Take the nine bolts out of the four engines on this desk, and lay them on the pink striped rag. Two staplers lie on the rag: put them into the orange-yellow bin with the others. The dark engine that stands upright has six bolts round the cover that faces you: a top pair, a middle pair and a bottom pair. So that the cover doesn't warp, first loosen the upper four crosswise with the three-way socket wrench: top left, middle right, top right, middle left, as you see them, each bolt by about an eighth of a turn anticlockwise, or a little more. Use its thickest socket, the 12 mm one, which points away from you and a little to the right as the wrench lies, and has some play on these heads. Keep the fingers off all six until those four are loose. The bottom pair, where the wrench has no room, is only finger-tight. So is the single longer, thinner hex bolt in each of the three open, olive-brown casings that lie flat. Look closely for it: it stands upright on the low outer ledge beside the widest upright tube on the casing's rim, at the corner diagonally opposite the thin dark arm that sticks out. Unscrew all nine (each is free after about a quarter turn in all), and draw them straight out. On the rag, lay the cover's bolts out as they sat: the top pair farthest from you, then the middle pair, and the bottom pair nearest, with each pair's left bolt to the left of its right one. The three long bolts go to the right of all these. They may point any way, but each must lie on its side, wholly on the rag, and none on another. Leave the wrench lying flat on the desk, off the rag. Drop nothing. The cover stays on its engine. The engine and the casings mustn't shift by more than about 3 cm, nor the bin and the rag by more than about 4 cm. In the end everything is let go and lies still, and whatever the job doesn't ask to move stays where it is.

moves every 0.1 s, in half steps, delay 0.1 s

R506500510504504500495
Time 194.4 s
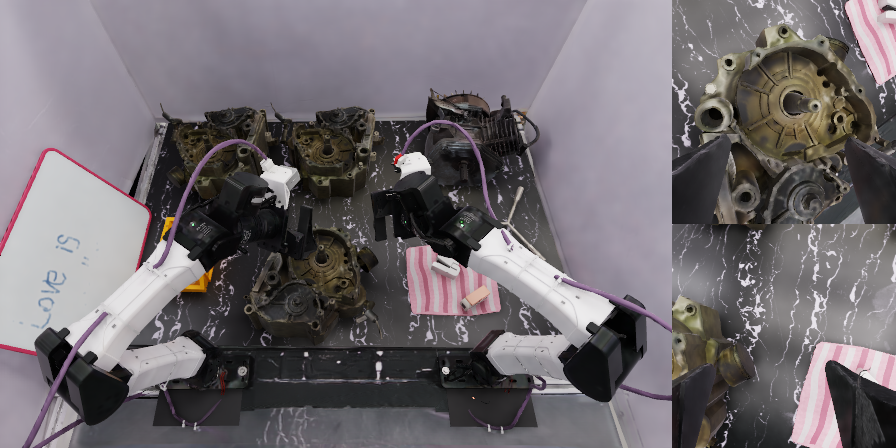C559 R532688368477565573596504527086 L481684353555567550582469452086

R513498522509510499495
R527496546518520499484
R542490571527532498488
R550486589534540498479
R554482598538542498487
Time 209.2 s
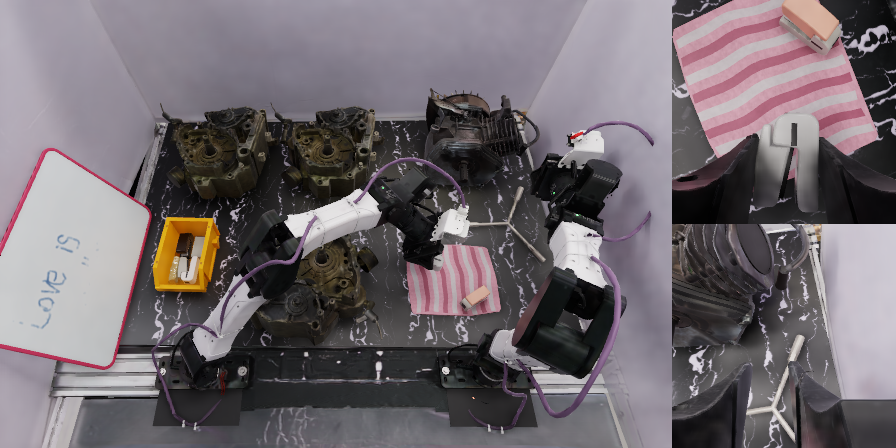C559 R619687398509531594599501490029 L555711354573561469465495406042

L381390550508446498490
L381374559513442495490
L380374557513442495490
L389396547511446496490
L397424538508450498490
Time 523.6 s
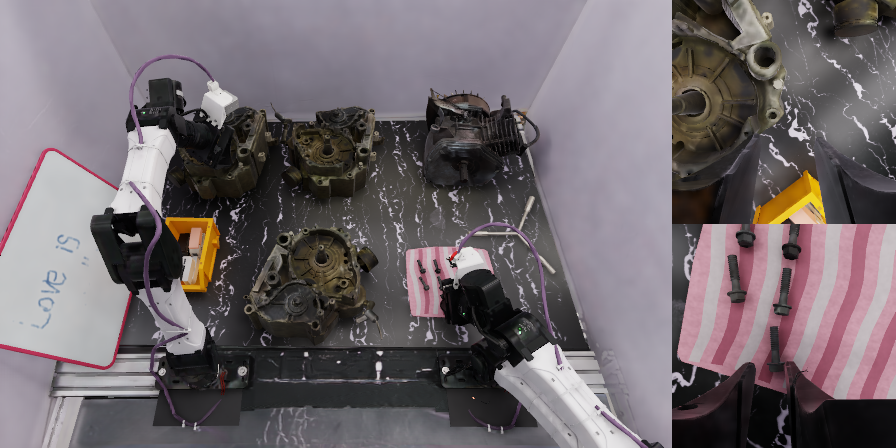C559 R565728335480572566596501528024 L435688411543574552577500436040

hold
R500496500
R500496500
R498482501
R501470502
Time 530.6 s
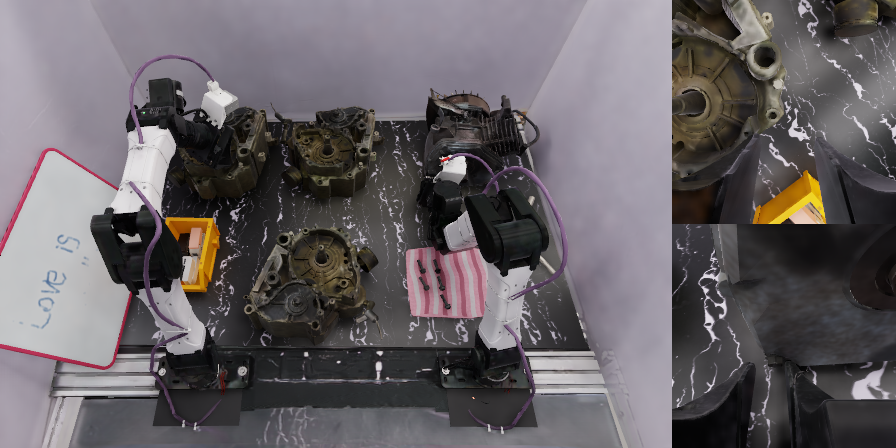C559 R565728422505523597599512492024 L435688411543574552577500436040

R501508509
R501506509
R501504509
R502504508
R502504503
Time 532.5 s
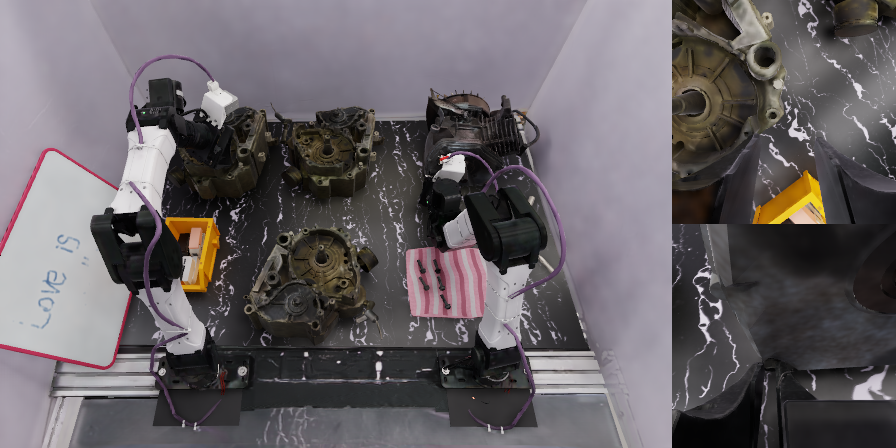C559 R565729423506525597599508492010 L435688411543574552577500436040

R501498502497504455491
R501498502496504449491
R500498500495502445491
R500500500497502444491
R500500500496502442491
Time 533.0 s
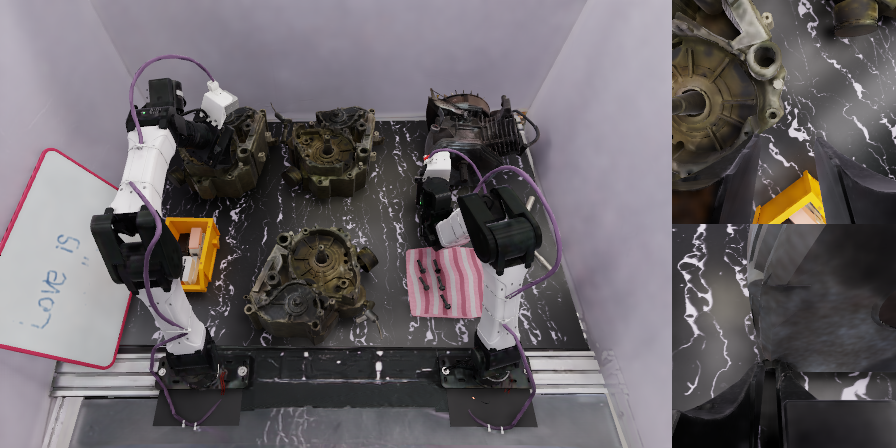C559 R565729423513525596598481491010 L435688411543574552577500436040

R500500500496502442491
R500500500496502442491
R500500500497500444491
R500502500497500444491
R500500500497500451491
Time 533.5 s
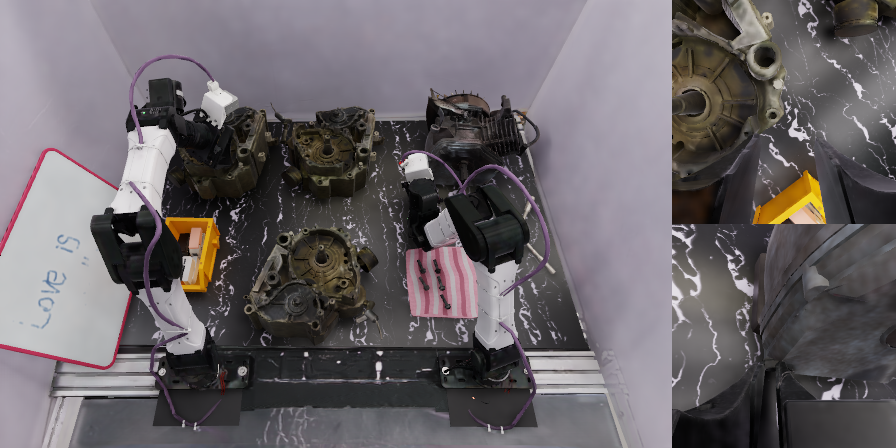C559 R564729423522522595586449492010 L435688411543574552577500436040

R500500500498500457491
R501500502499500470491
R501500502500500484491
R500500500500500493491
hold
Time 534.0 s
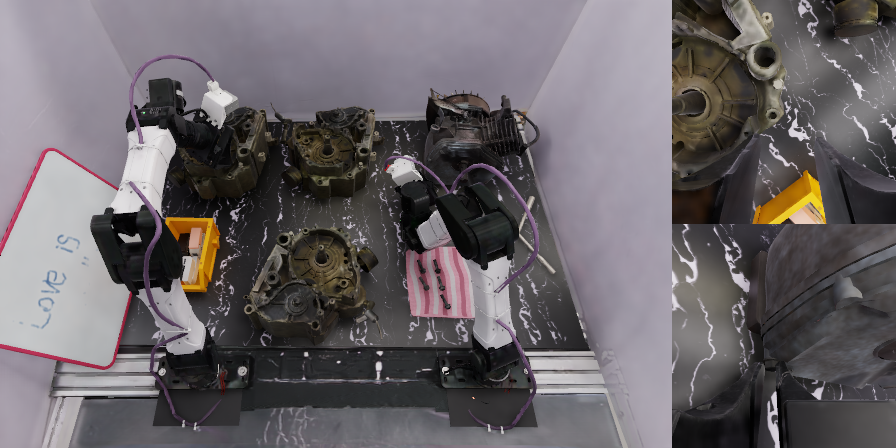C559 R564730423525519595575434494010 L435688411543574552577500436040

hold
hold
R498500501502500499514
R498500501503500501512
R498500501503500501511
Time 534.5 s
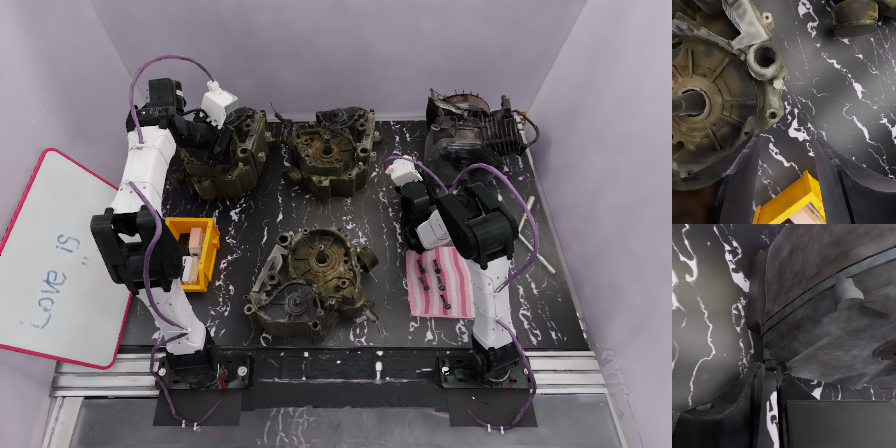C559 R564730423525519595574433494021 L435688411543574552577500436040

hold
R500496500
hold
R500498493501498509500
R500498488501498518500
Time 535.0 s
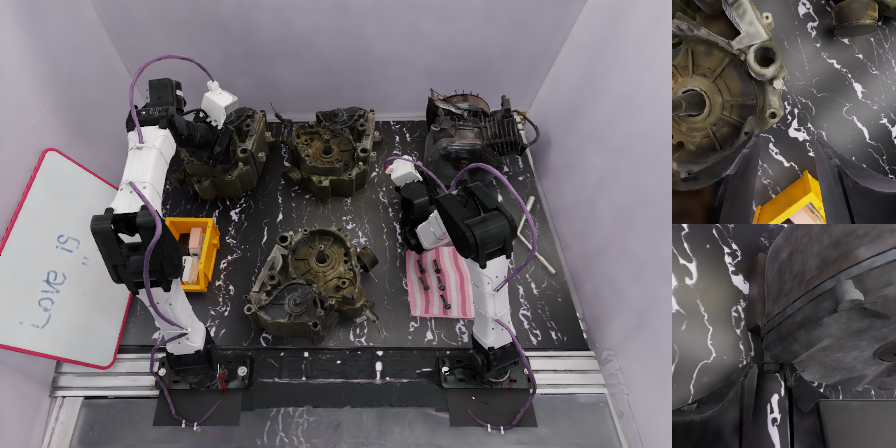C559 R564730423525518595574434493022 L435688411543574552577500436040

R500500481501498530500
R496498474501496537500
R498492473502496538500
R497484483506496545500
R497486488504496551500
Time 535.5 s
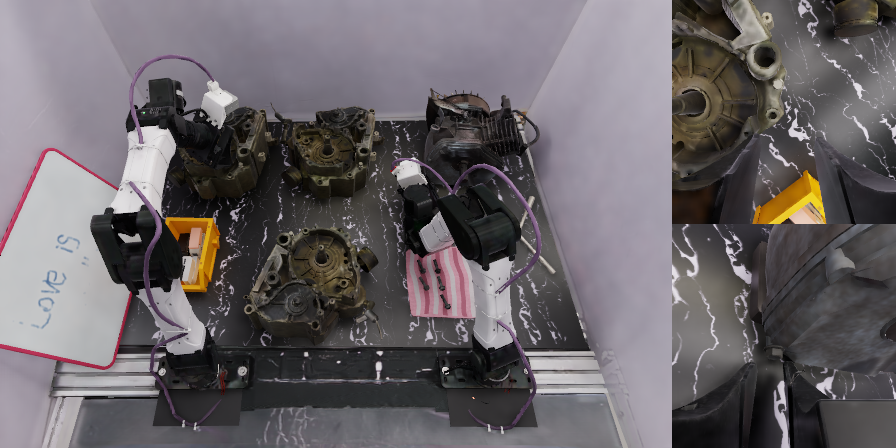C559 R565730421523520595584447491022 L435688411543574552577500436040

R498494489502494555500
R498498489501494557500
R496498489502494559500
R491498489502492559500
R490498487502492559500
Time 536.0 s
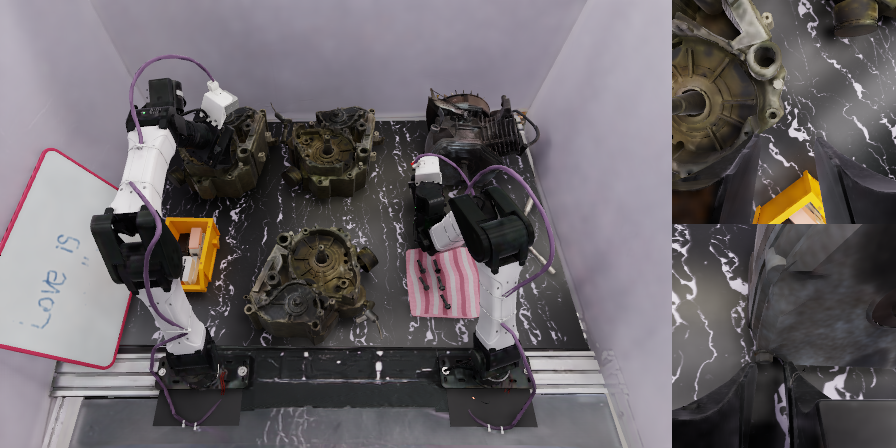C559 R566729421518522596596475488022 L435688411543574552577500436040

R490496487502492559500
R490494487503492561500
R488492488503492561500
R488490488505492555500
R487484489506492550500
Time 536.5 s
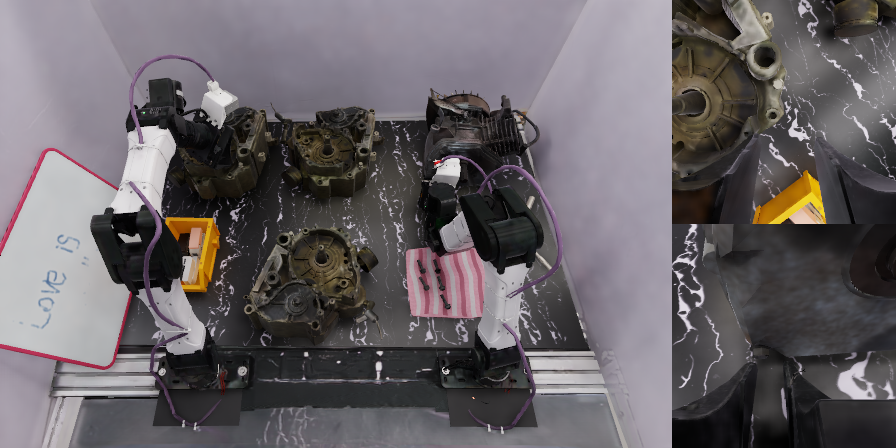C559 R567731421510526596599508487022 L435688411543574552577500436040

R485480490505492536500
R485480490505492525500
R486480492504492514500
R489480490503494510500
R491482489502494508500
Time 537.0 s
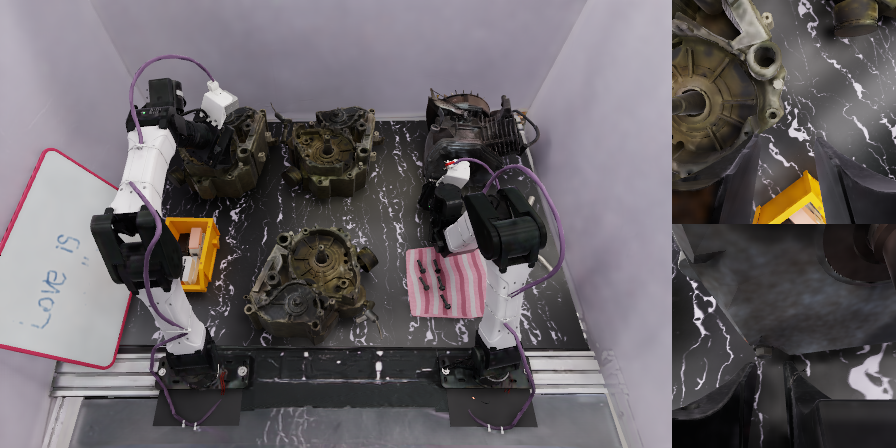C559 R566731421507525597598518488022 L435688411543574552577500436040

R494482490501494506500
R495484491503496505500
R498488497
R498502497
R499506498
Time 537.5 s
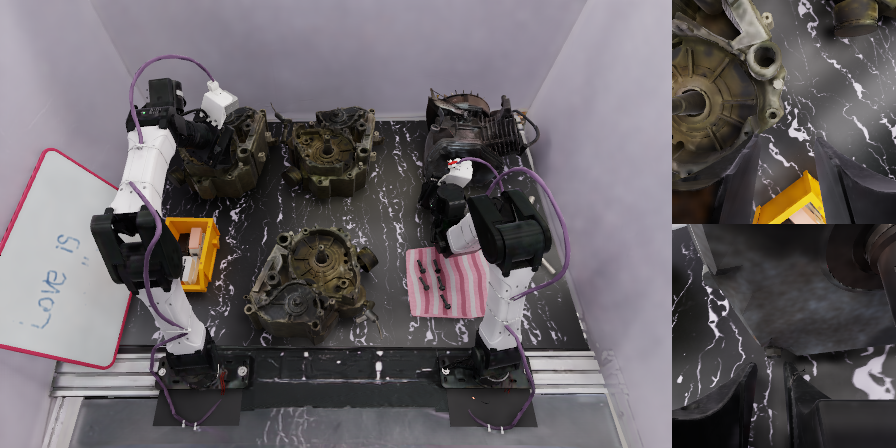C559 R565728420504523597597522491022 L435688411543574552577500436040

R501506497
R502504499
R502506499
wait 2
R501504502
R500502504
R501502509
R501502513
R501502518
R502502522
R503502524
R502506522
R500514516
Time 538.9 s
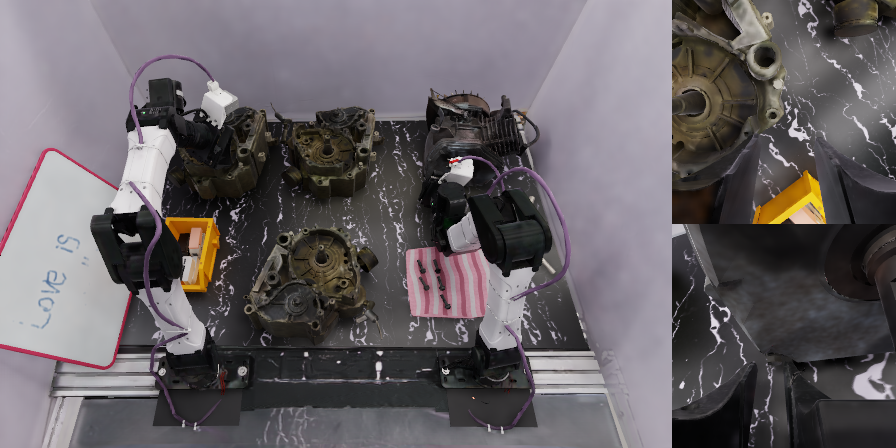C559 R566726421504522598597523491022 L435688411543574552577500436040

R498518513495498499500
R497518511495498499500
R497516511495498499500
R497516511
R498514508
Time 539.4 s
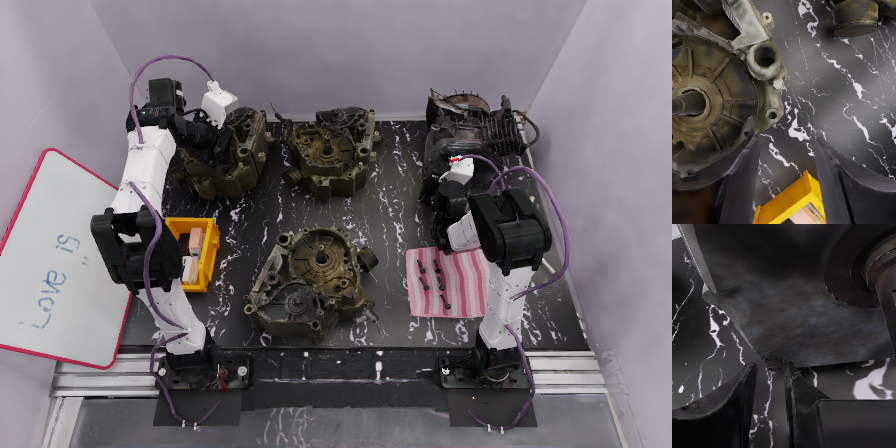C559 R566727422504522597597523491022 L435688411543574552577500436040

R499512503
R500506500
hold
hold
hold
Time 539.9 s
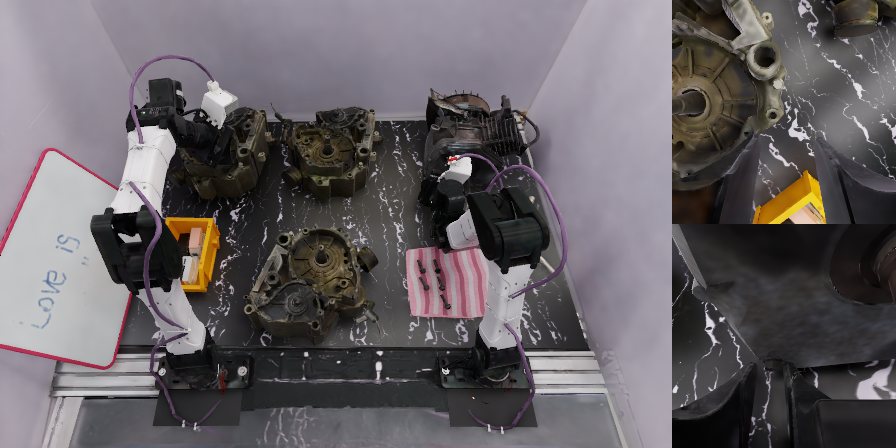C559 R565729423503524597597522491022 L435688411543574552577500436040

R501498502500500500479
R501498502500500500479
R501498502500500500487
R503498501502500499491
R501498502502500499491
